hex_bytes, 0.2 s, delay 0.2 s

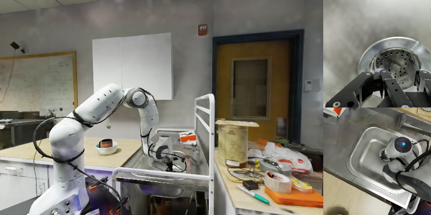R 52 577 923, 9 99 9, -71 0 71, 34. Camera 428, 0 4 100, 100 1 0

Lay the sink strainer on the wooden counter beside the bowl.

8027FC801800800800B2D
